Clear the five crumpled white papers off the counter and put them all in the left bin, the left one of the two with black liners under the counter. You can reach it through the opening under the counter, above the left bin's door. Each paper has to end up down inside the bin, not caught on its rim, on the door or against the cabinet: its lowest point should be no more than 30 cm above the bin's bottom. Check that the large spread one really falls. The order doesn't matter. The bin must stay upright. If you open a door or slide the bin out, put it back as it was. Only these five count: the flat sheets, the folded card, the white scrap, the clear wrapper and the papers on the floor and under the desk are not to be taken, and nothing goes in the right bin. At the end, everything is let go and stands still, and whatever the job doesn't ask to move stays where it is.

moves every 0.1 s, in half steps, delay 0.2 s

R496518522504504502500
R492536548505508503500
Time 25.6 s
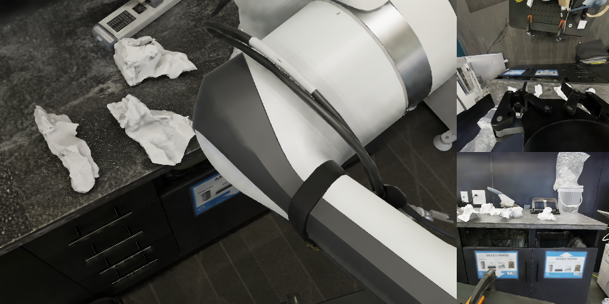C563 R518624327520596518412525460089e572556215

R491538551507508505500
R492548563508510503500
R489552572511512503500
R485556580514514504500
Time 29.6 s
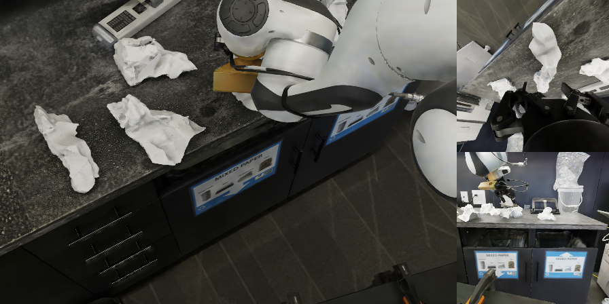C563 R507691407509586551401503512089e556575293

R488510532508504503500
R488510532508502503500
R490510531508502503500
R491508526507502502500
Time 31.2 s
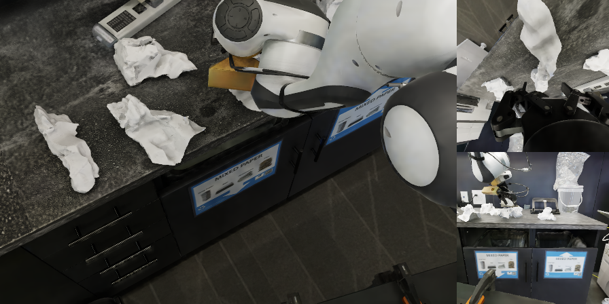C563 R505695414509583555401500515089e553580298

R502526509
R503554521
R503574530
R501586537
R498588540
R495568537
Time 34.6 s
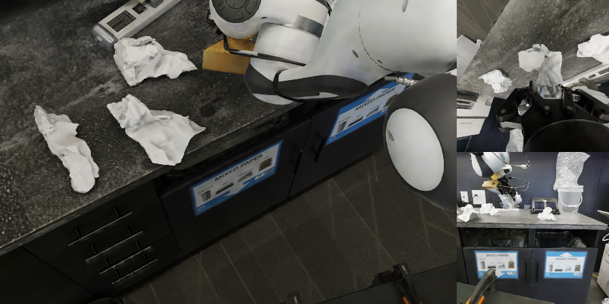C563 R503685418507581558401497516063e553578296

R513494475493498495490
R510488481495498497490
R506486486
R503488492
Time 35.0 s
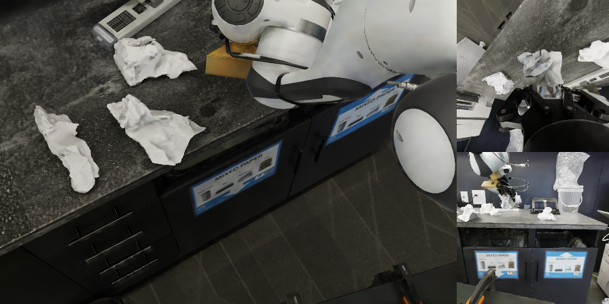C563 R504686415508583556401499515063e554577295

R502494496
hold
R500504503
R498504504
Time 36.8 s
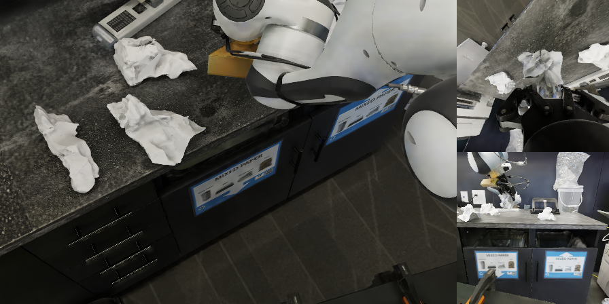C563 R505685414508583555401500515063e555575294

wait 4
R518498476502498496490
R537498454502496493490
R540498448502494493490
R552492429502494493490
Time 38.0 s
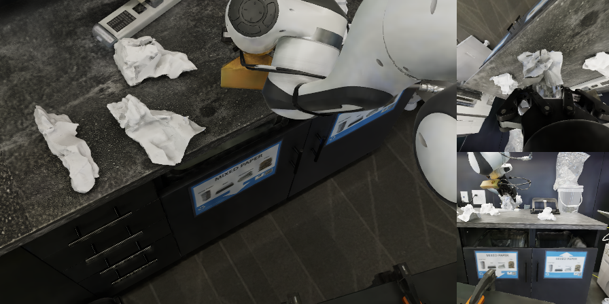C563 R511687408509583555401504511062e557572290

R562490407505494493490
R568494399503494492490
R555494414503496495490
R553498412503496495490
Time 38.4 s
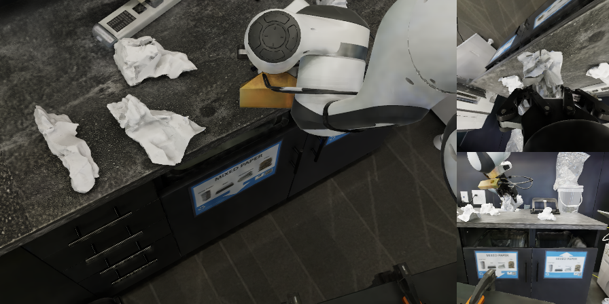C563 R519687399511582557401508507062e559567284

R553502412503494495490
R561510406503494492490
R550506421503496495490
R547514423503496495490
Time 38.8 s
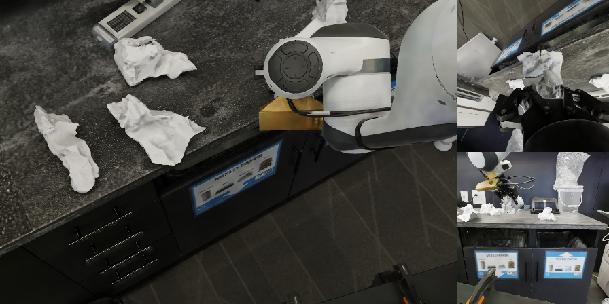C563 R527689390512581558401512505062e561563279

R547524423503494495490
R553534421502492493490
R542526433502494496490
R539534441503496495490
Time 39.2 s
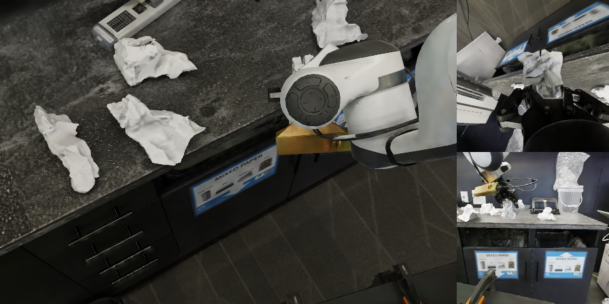C563 R534694381514579559401516502062e562562276

R538544447503496495490
R544558447505494493490
R538550458505496493490
R535560467505498493490
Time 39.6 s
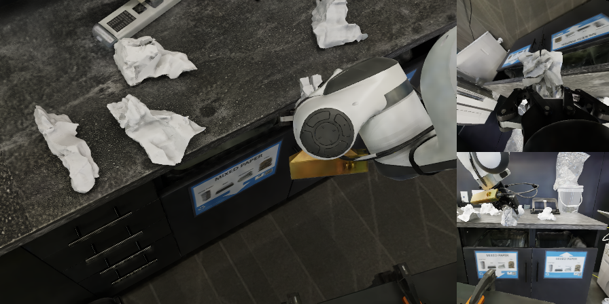C563 R539700374514579560402519498062e563562277

R528568475506496492490
R526580475507494493490
R517566480506496495490
R512572484507496496490
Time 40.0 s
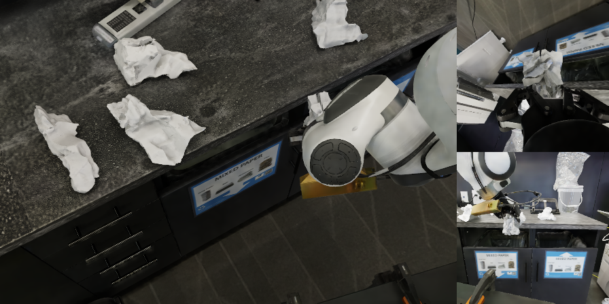C563 R545710370516577562403523496062e562564281

R509576492510494496490
R507586496511492498490
R503570497509494498490
R496574504510494499490
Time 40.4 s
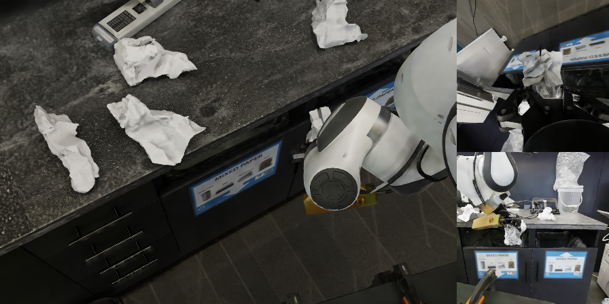C563 R548721367517575564404527494062e560570288

R488576513513494499490
R485570516513494502490
R476576524515494502490
R468580534518492502490
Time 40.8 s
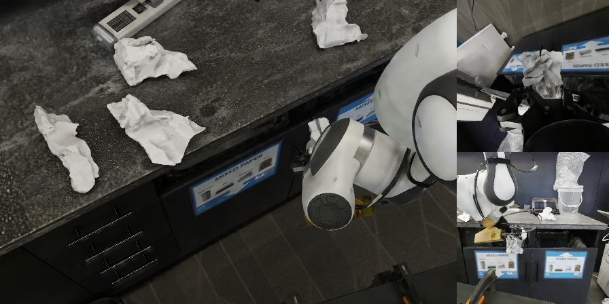C563 R549732368518571568405530493062e559577296

R468566534517492501490
R452558543521492503490
R437546553524492503490e487574546
R436532549522492504490e489562536
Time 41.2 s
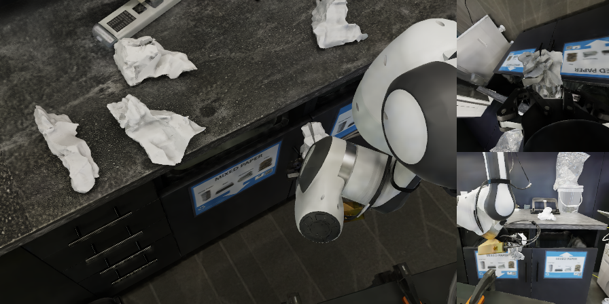C563 R547742372517565574406533493062e556587304

R426520550524490506490
R422508554528490507490
R429500547525490507490
R421488544528490507490
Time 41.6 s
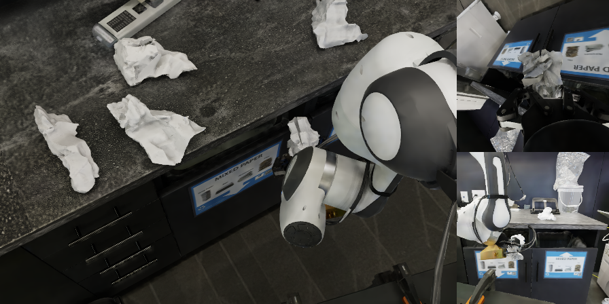C563 R539747379515556581406534494062e554596309

R414478542529490509490
R422478532526490509490
R415474530529490512490
R412472530532488512490e474536507
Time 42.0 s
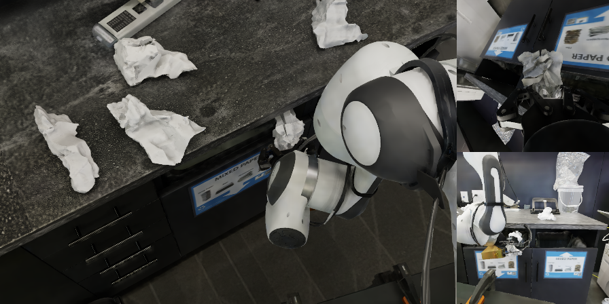C563 R530746386511545589406534495062e550602311

R428478524526490511490e483530507
R422484524528490513490
R416488529529488514490
R428490524525490513490
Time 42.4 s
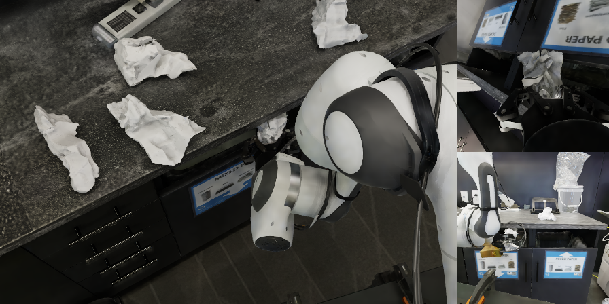C563 R520742391506533594405532495062e546606312

R422498527525490513490
R422502529522490513490
R420502531522490513490
R438502523516492512490
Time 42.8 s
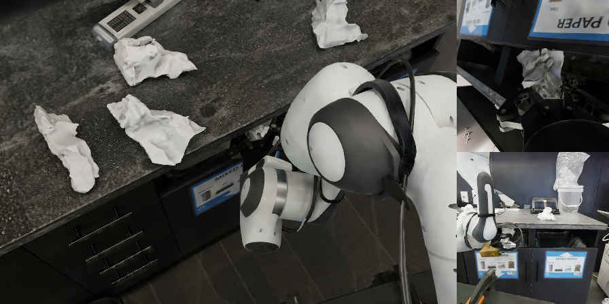C563 R511741395501522598404529495062e543613313

R444504521513492512490
R441506518511492512490e471536494
R434506519509490513490e466536492
R430508517509490513490
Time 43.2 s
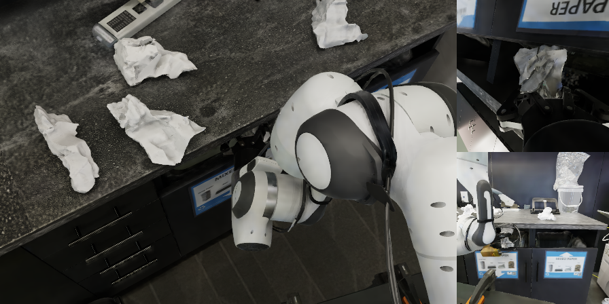C563 R506741398500514599404528497062e540618313

R430508514509490513490
R427508514508488515490
R422510518508488515490
R417510521506488516490
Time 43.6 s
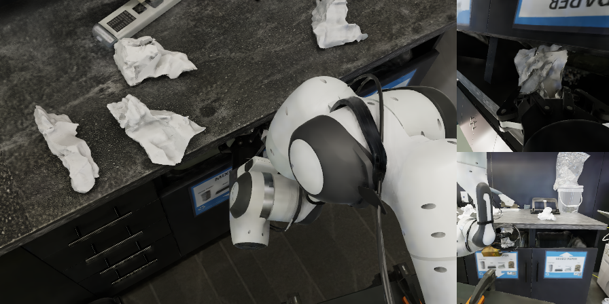C563 R505741400500511599404528497062e539620313

R412510522506486516490
R412510522506486516490
R412510522506486516490e462536488
R414510521505486517527e465536488
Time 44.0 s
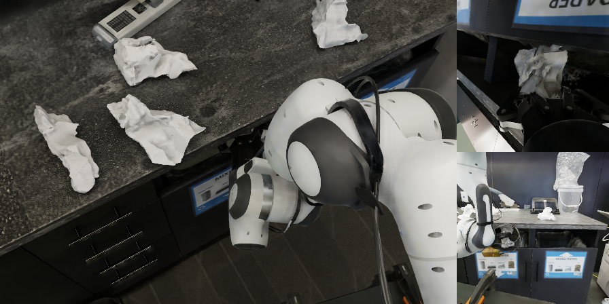C563 R505741400501509600404528498062e538621313

R414510521505486517527
R414512521503486516527
R428516513501488513520
R460518503500492508510
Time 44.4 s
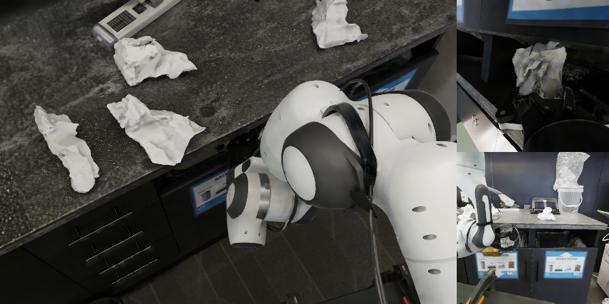C563 R501740401499507600403526497074e536622312

R486512502500496506500
R503508500
R510506499
R510506496
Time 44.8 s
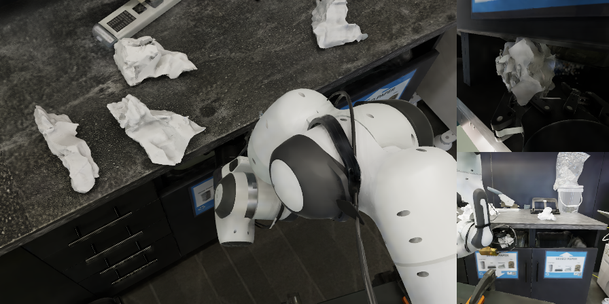C563 R493742403494505600403522493089e533626311

R509506495
R510506494
R510506494
R510506494
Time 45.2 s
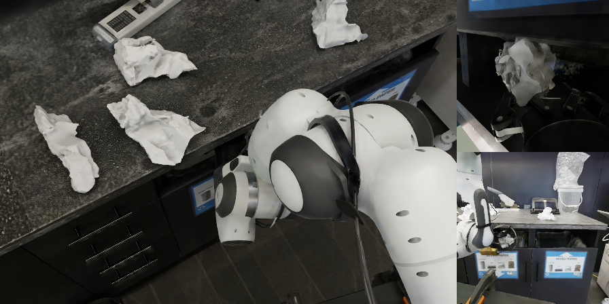C563 R493742403494505600402521493089e533627311

R510506494
R510506494
R510506494
R510506494
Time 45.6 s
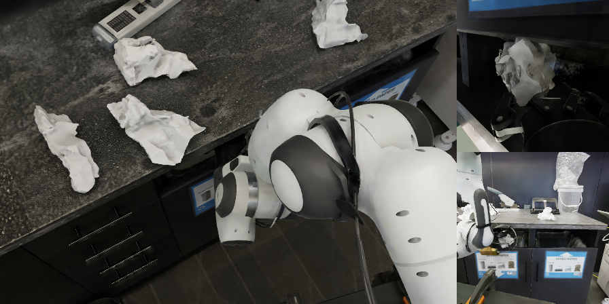C563 R493742403494505600403521493089e533627311

R510506494
R510506494
R510506494
R510506494
R510506494
R510506494
R506498492
R505490490
R498486486
R490480482
R476480473
R462478467
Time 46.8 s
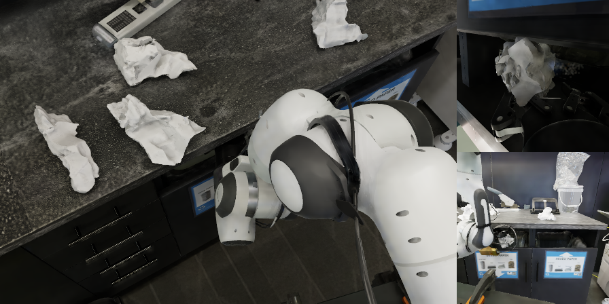C563 R493742403494505600403521493089e533627311

R454478461
R457478461
R464478465499504496500
R476478473499504493500
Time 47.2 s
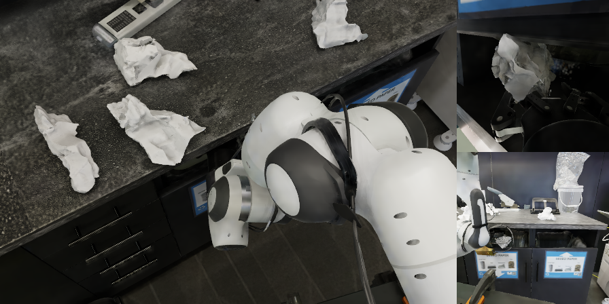C563 R487742400492506600402519491089e531627310

R484476479500506492500
R490476482500506492500
R490476485502506493500
R490474485502506493500
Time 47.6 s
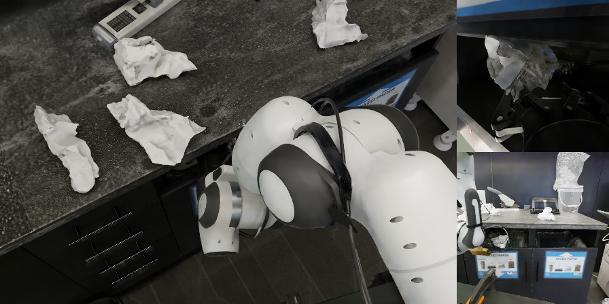C563 R482742396491507599402518490089e529626309

R490474485503506492500
R488474484503506492500
R491474487503506492500
R496474490503506492500
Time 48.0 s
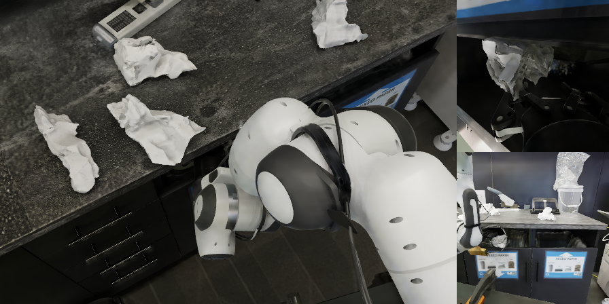C563 R479742395491508599402517490089e528626308

R500474494503506492500
R504474496505508490500
R504474496505508490500
R504474496503508492500
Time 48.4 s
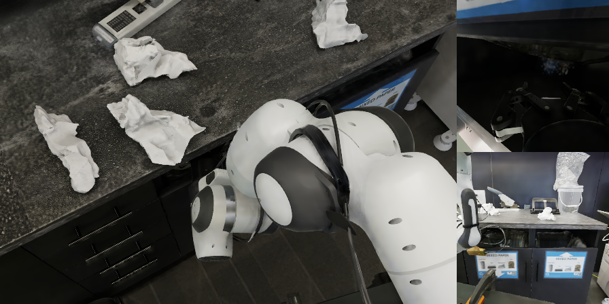C563 R478742394491508599402517489089e527626308

R503474497505506493500
R503478500503504495500
R506484500
R506488500
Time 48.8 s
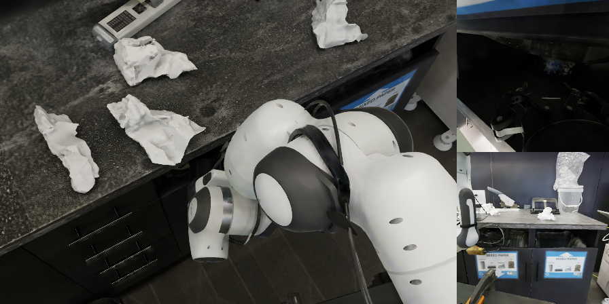C563 R478741393494507600402521492089e527626308

R506494498
R504496496
R504500496
R504500496
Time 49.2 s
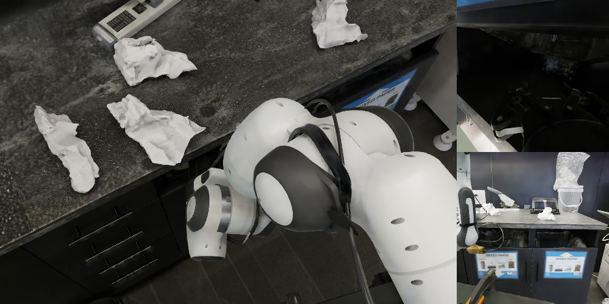C563 R478739394495506600403522493089e527625308

hold
hold
hold
hold
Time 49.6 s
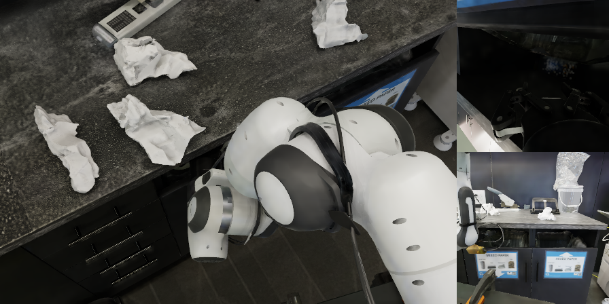C563 R479739393494507600403522493089e527625308

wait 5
R527514497493502501500
R554526495484506501500
R551526494484506501500
R564530491479508500500
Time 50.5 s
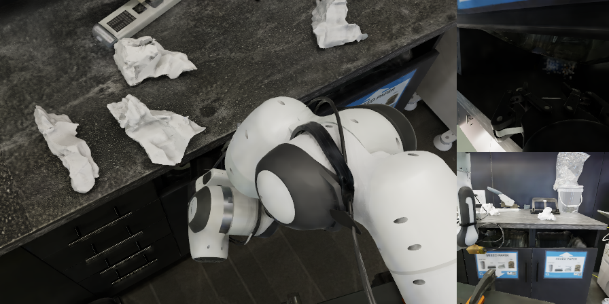C563 R480739393495507600403522494089e528624308

R570532488475510499500
R562528488476508500500
R569524484473510500500
R578520482472510498500
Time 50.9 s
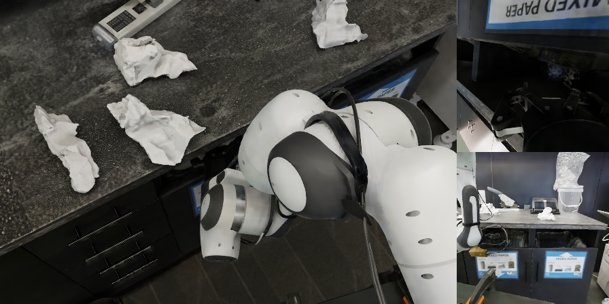C563 R490744392500515599403524496089e532622310

R568516483475508499500
R572506479473508500500e552448510
R578500473472508498500e558438508
R567496476475508499500
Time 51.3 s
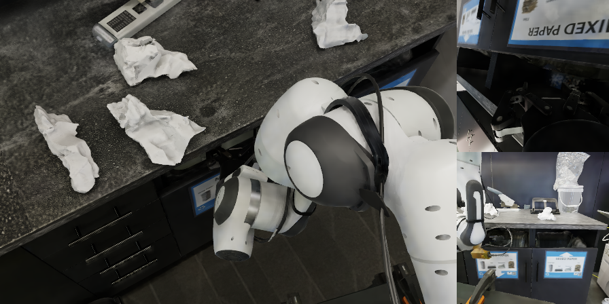C563 R501747390505526597403524499089e537617312

R572486473473506497500
R574476469472506496500
R561476470475504496500
R563464468475504496500
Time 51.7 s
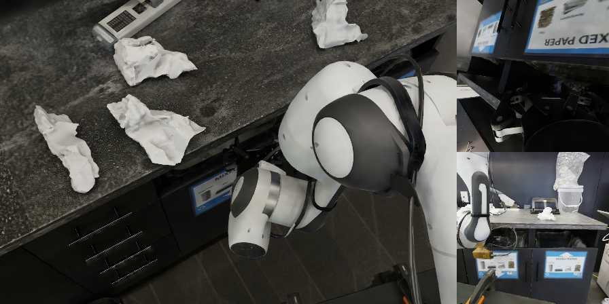C563 R513747387510536593403524501089e545610313

R564456467475504496500e555416478
R555460472479502497500e551428479
R564448473476502497500
R571438472475504499500
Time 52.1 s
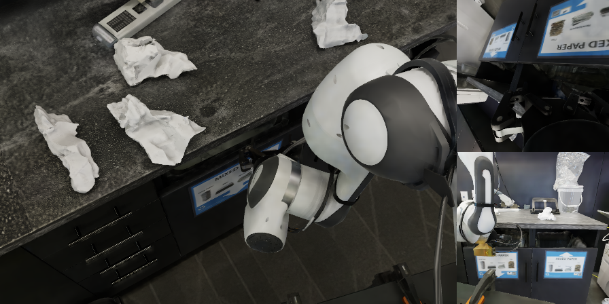C563 R523743383513546588403525501089e552600311

R579418475472504498500
R585398481469506498500
R584378498469506501500
R583364512469506501500
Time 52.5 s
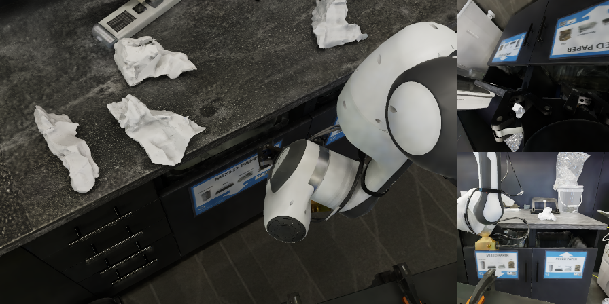C563 R534736380515556581403525501089e560589306

R573362540471504504500
R563366562473504506500
R542392580478504509500
R523418592482502510500
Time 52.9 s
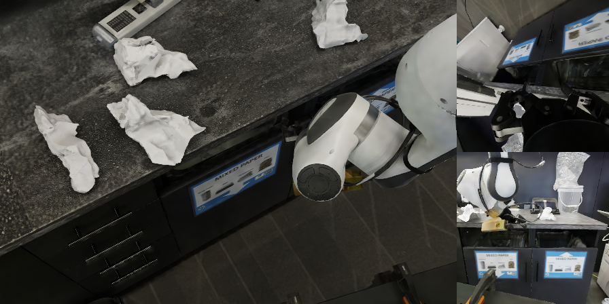C563 R547718382518568571403524502089e568574294

R511442597485500510500
R501470577488498508500
R499480584491496508500
R499486592492496509500
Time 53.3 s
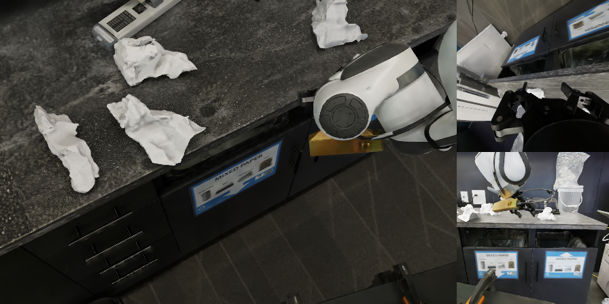C563 R553704392519575564402521504089e571569289

R501488606492496512500
R500494591495494510500
R501496598497494511500
R501498603497494511500
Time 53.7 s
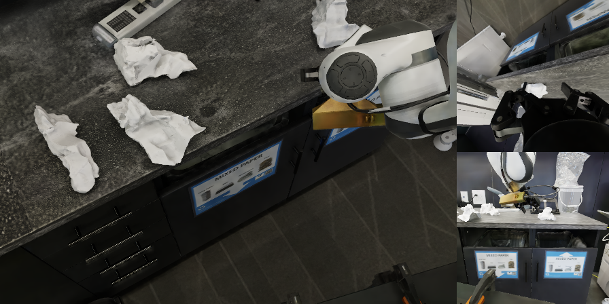C563 R554700402517578561402518504089e572571291

R500494615498494513500
R499498598499494511500
R500500602499492511500
R498500606501492513500
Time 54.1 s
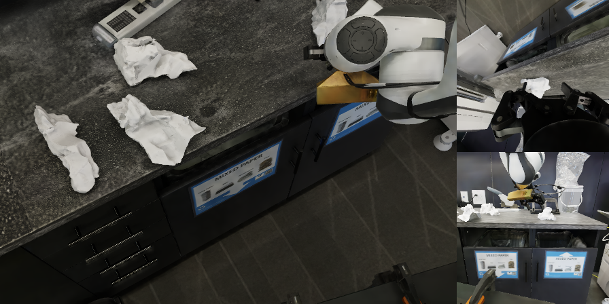C563 R555697413513580559401513504089e574575295

R496496613502492514500
R496498600504492513500
R497500593502492511500
R498502585504494510500
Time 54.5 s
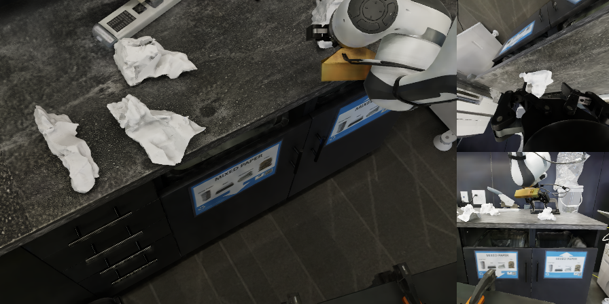C563 R556696424509581557400509503089e578580300

R498500579504494510500
R500502572504496507500
R501502564502496506500
R500504557
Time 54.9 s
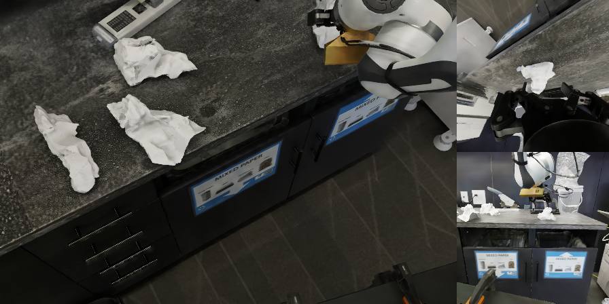C563 R557695432504581558400504502089e582585303

R503504551
R503504548500498503500
R504502547
R506502546
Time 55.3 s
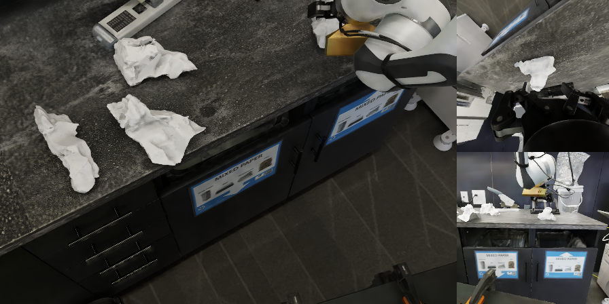C563 R556694437501581558400501500089e584588305

R506504540
R505506533
R504508529
R504508526
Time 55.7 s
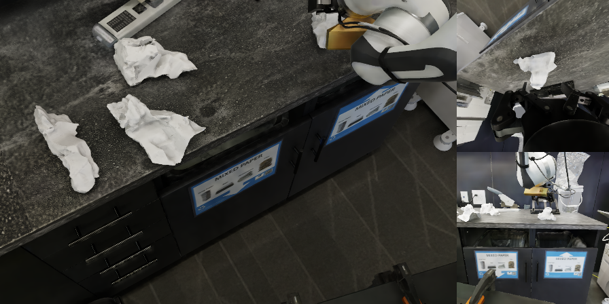C563 R556693440500581558400500500089e586590306

R506506524
R506506524
R503504521
R501504516
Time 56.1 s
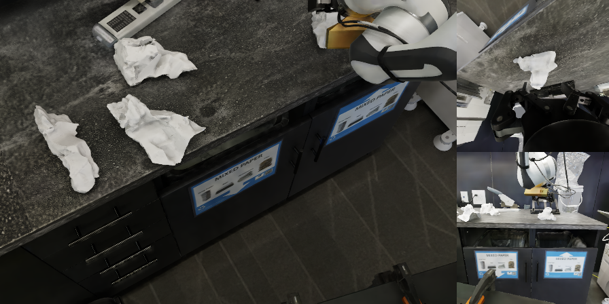C563 R557694441500582558400500500089e586591307

R500504508
hold
hold
hold
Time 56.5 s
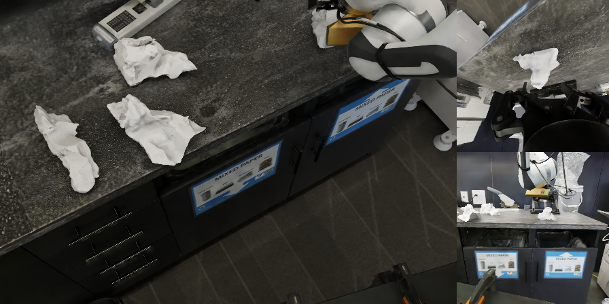C563 R557695443500581558400500500089e586593308

R499496499
R500496497
R500498497
R500498497
R500498497
R500498497
R500498497
R500498497
R500498497
R502498496
R502498496
R503498497
R503498497
R502498496
R502500496
R502500496
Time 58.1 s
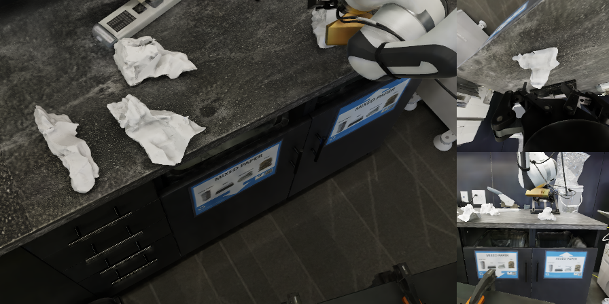C563 R557694443500581558400500500089e586594308

R502502496
R502502496
R502528509
R503556521
R501574531
R498588542
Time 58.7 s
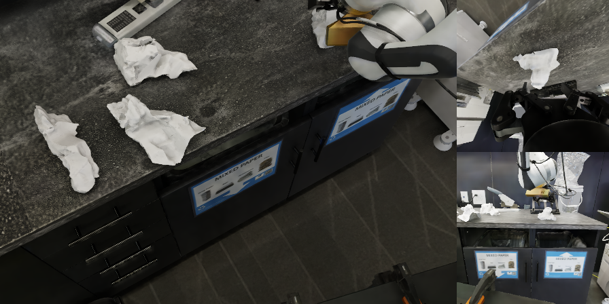C563 R557695443500582558400501500089e586594309

R495590555504500504500
R495576555507500505500
R496560552508500503500
R496538544508500503500
